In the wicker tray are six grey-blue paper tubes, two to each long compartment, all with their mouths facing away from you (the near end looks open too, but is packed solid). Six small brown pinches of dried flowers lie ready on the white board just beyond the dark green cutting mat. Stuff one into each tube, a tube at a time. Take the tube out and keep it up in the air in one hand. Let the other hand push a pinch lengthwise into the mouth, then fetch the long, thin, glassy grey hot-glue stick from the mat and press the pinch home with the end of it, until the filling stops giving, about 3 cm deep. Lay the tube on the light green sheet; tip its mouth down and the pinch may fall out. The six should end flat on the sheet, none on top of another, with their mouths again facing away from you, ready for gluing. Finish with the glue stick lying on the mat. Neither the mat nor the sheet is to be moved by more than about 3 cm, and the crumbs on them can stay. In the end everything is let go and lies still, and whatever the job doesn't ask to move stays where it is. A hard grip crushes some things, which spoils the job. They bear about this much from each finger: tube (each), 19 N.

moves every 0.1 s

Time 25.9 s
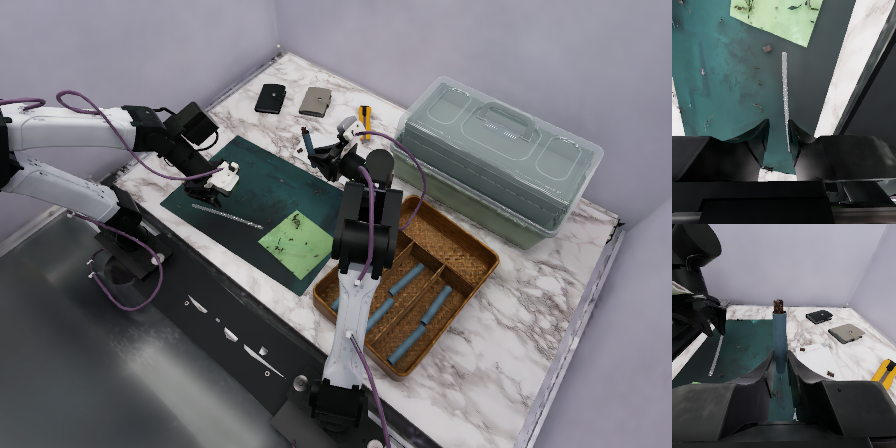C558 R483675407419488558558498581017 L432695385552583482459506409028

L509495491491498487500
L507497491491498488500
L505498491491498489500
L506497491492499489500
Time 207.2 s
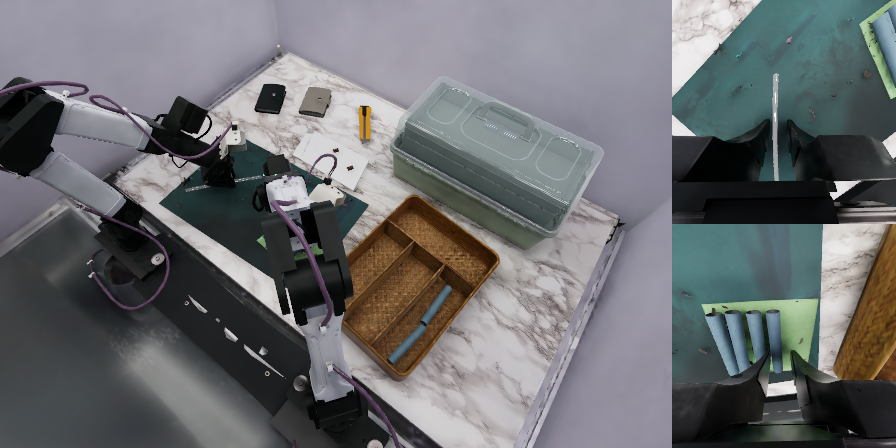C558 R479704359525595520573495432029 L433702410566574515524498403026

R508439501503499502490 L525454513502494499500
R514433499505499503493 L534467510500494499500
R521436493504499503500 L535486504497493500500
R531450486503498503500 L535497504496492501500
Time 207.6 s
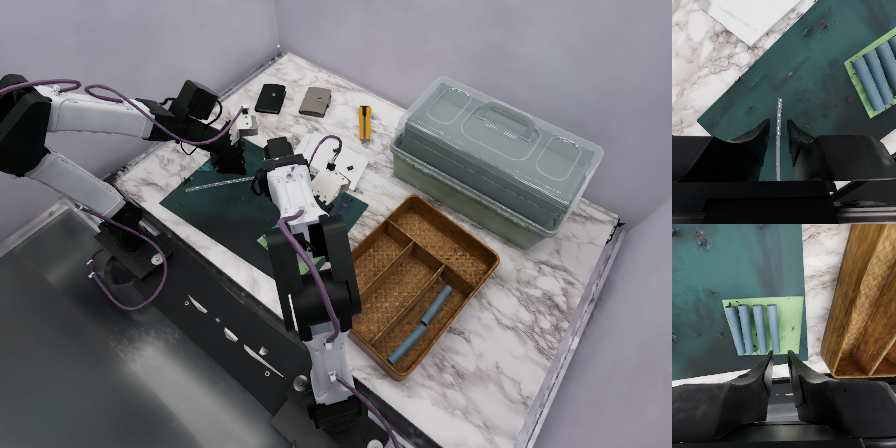C558 R482689359524594523573498431021 L442694411566574517526499403026

R537463483502497503500 L539495509499491500500
R541472480502496503500 L545490514502492497500
R542483476500496502500 L549487516503492496500
R541490476500495502500 L549487516503492495500
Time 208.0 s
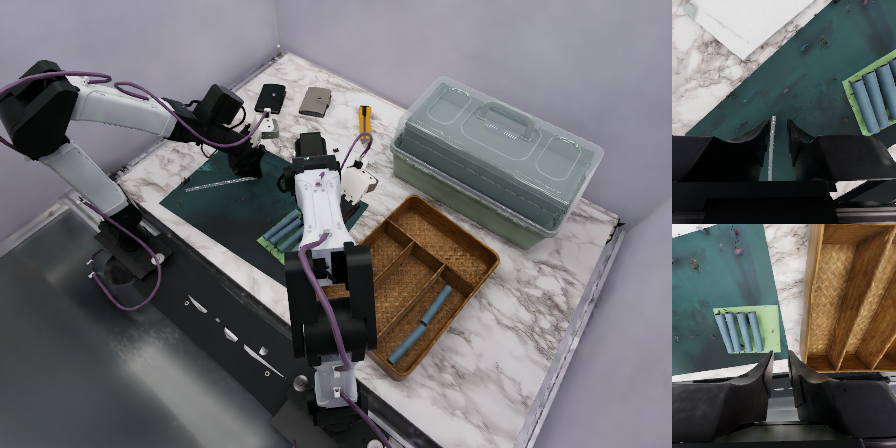C558 R495683353523594523572500430021 L452697412562576518530498405026

R540494477501494503500 L549487515503492495500
R527494486502494503500 L537486513503493495500
R527491490504494503500 L537486513503493495500
R529490492505494502500 L539487513502493495500
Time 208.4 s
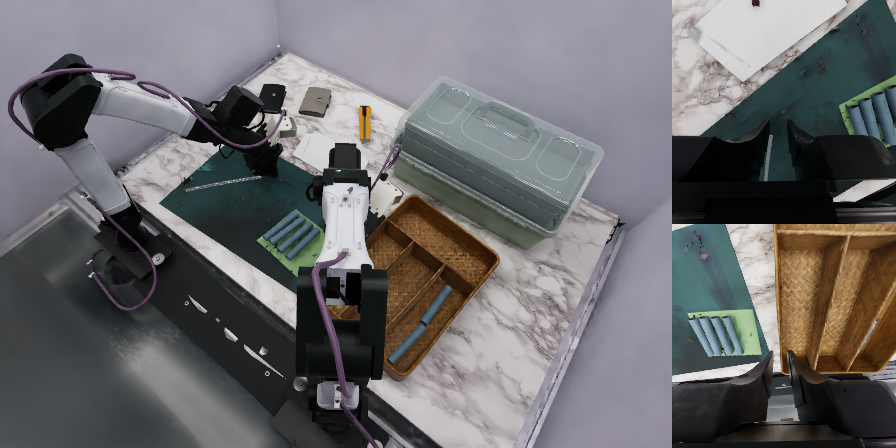C558 R505683347522595521572499431021 L461698414561576522534499406026

R536493487505494503500 L547488513502493495500
R529492490505496502500 L539488510502495495500
R528491492506495502500 L538488509502494495500
R528492493506493502500 L539487510502494495500
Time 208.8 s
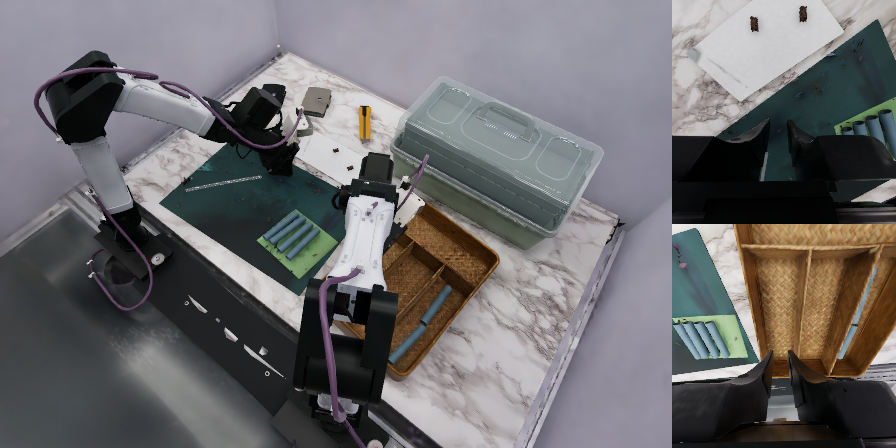C558 R515684341520596521572500431021 L470698415561576524537500407026

R535493488506493502500 L547488511502493495500
R530493491506495501500 L539488509502495496500
R529492492506494501500 L537489508502494496500
R530492493506493501500 L537490508501494497500
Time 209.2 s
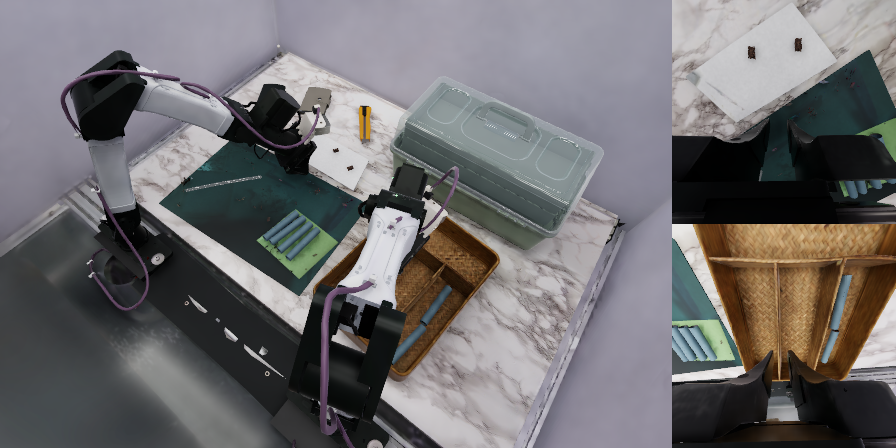C558 R525684336519596522573502431021 L481699416561575526540500408026

R537493489506494501500 L544490509501494497500
R530493492506495500500 L535492506501495497500
R529494492506494500500 L532493504500495498500
R529494492506492500500 L532494504500494498500
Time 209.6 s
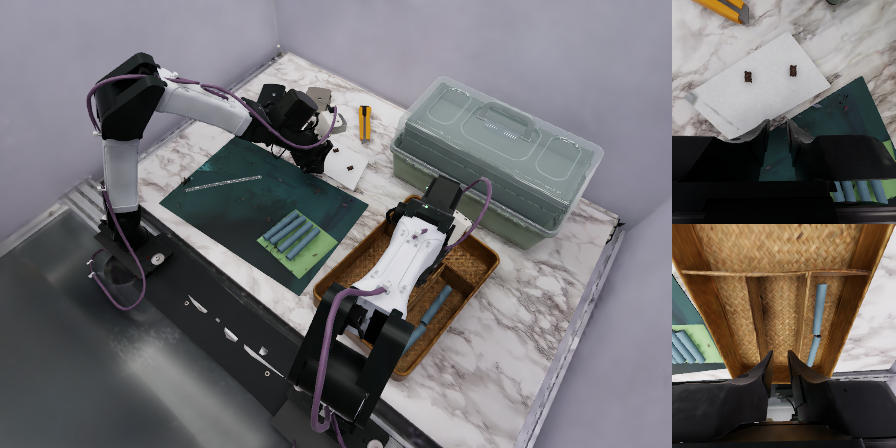C558 R535684331517596522573503432021 L490699418561574528542500409026

R535494490507493501500 L539492507500494498500
R531495492506495500500 L534492505500495498500
R525498495506494500500 L528492503500495499500
R519500499506493500500 L523492503500495499500
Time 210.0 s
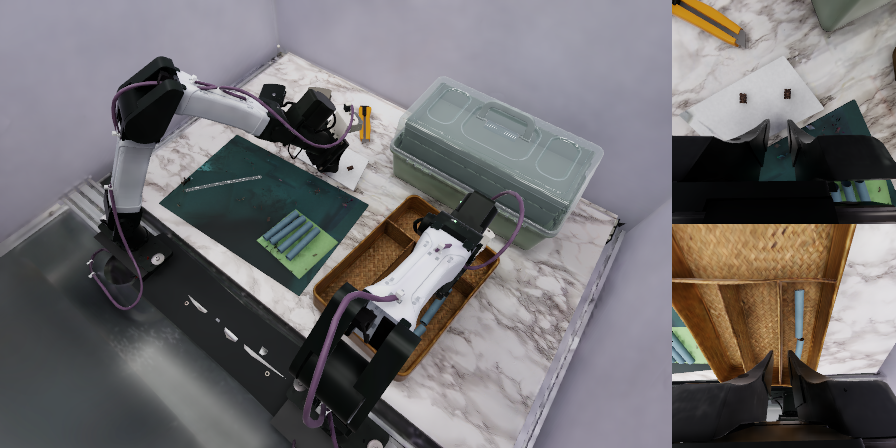C558 R544684326517596524573504432021 L499700419560574530545500411026

R519502500505493501500 L523492503500495499500
R519502498505495500500 L521493502500496498500
R516502500505495500500 L518493502500497499500
R513500502505495500500 L515493502500497499500
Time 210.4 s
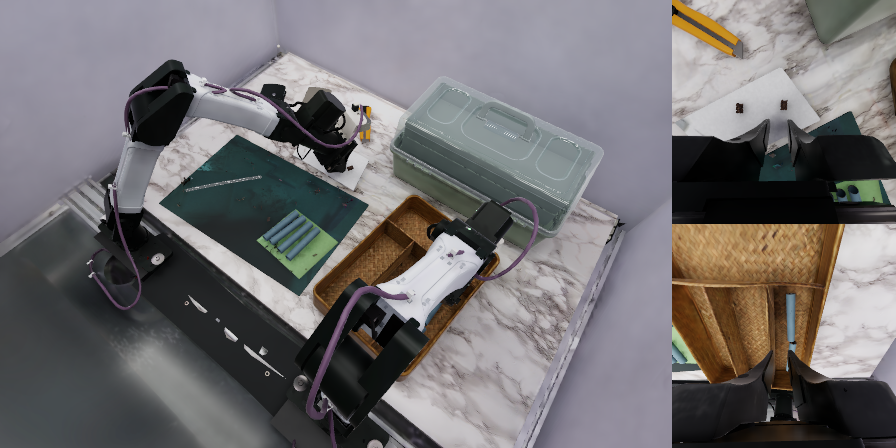C558 R548686324516596525574505433021 L503701420559574531547500412026

R511500503505496500500 L515491502501497498500
R511501502505496500500 L515491501501497498500
R511501502505496500500 L515491501501497498500
R511500502505497500500 L516491501500497498500
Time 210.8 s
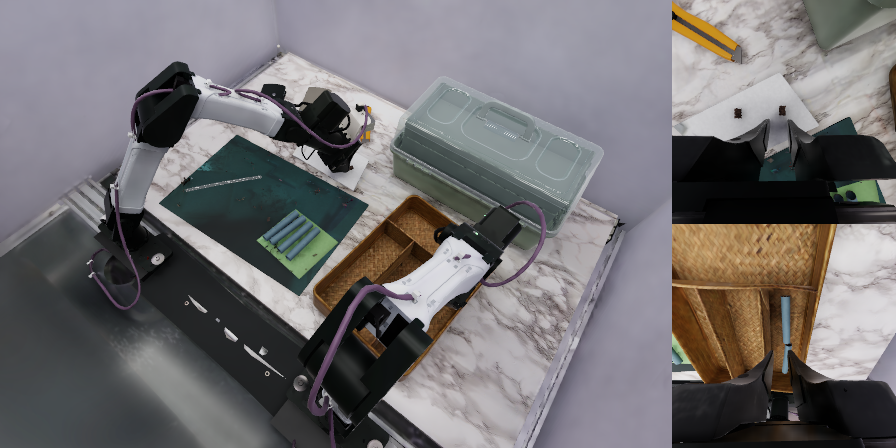C558 R551686322515595526575505434021 L506701420559574532548500412026

R508500503505497500500 L513490501500498498500
R505500505504497500500 L510490501
R504499506504497500500 L508490501
R503498506504497501500 L508490500
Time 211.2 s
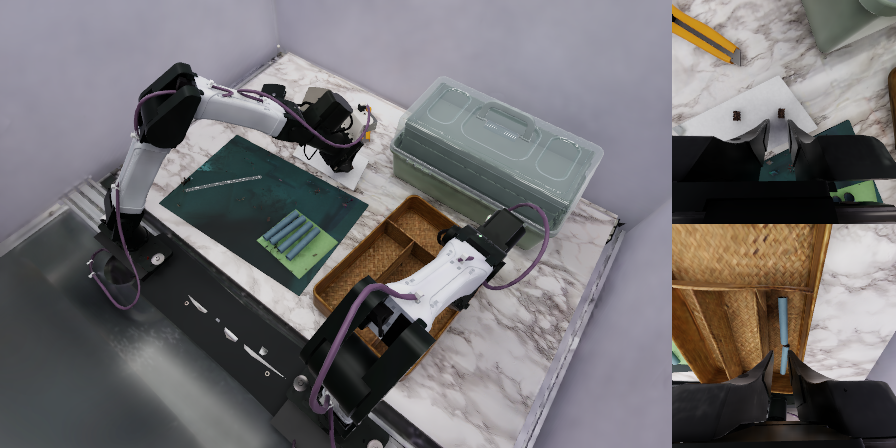C558 R552687322515595526575505434021 L507701420558575532548500412026

R503498506504497501500 L508490501
R503498506505497500500 L509490501501498498500
R504497506504498500500 L508490501
R504497505504499499500 L505494500
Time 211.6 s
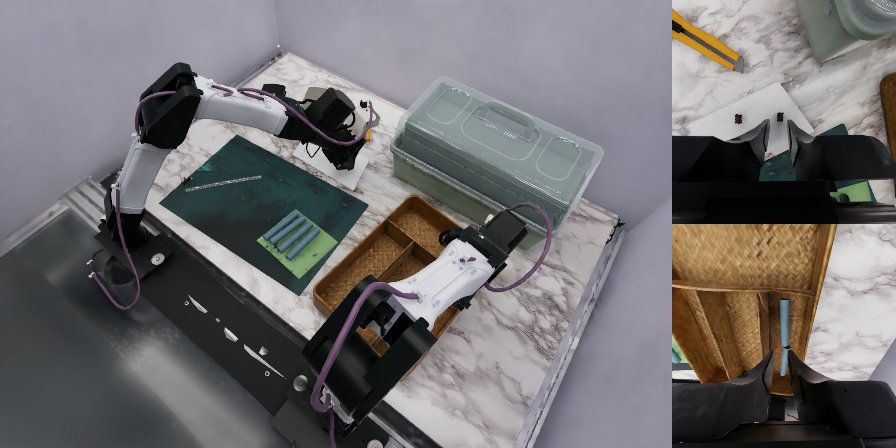C558 R552687323514595528576508436021 L509698420560573533549500413026

R502497503
R502497502 L498502500
R501498501 L498502501
L499501501
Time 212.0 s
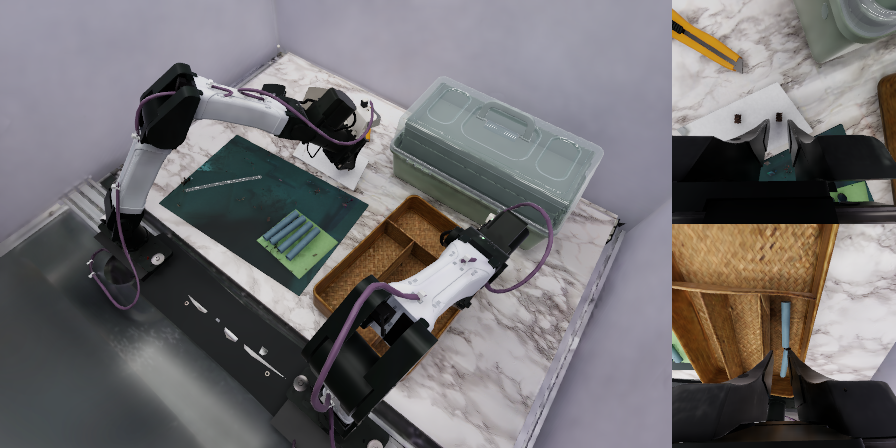C558 R552687324514594530577509437021 L509698420559573534550500413026

L499501500
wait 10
R500513497498500498505 L499506500500502500500
R500527495496500496505 L499510500
R500533494495500495500 L499512500500503500500
R500536495496500496500 L499514501500504500500
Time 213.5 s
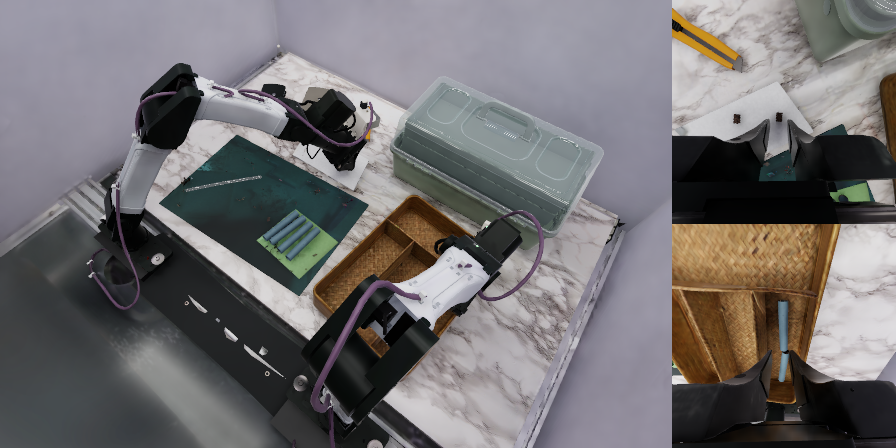C558 R552692322516595528577506436025 L509699420559573534550500413026

R503531499497500497500 L500514501500504500500
R503529502 L500513500500505500500
R501528502 L500511500500505500500
R499526500 L500510500500505500500
